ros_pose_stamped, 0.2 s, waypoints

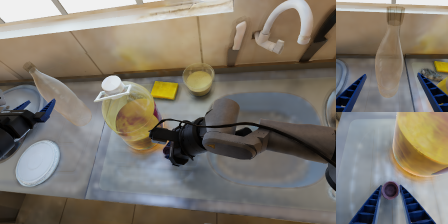R 351 168 42, 0 64 -77, 100 0 0, 35. L 434 565 238, 92 -1 -39, 1 -100 5, 100. Camera 150 1 706, 46 24 -86, 11 -97 -21
right_pose: {position: {x: 0.3509, y: 0.1680, z: 0.0421}, orientation: {x: -0.664, y: -0.665, z: -0.242, w: 0.241}}
right_gripper: {position: 0.0347}
left_pose: {position: {x: 0.4337, y: 0.5653, z: 0.2376}, orientation: {x: 0.833, y: 0.018, z: 0.552, w: 0.018}}
left_gripper: {position: 0.1004}

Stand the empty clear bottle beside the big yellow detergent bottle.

right_pose: {position: {x: 0.3509, y: 0.1679, z: 0.0420}, orientation: {x: -0.665, y: -0.665, z: -0.241, w: 0.241}}
right_gripper: {position: 0.0000}
left_pose: {position: {x: 0.4316, y: 0.5660, z: 0.2321}, orientation: {x: 0.821, y: 0.003, z: 0.571, w: 0.003}}
left_gripper: {position: 0.1006}
